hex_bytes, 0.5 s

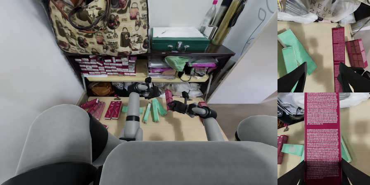R 234 571 425, -48 57 66, 81 58 9, 44. L 133 513 480, 65 62 43, 75 -62 -22, 50. Base. Camera 718, 0 72 70, 100 0 0

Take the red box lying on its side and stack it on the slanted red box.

8BFA6E5F86087327109256245817A39E47018E3828800800800
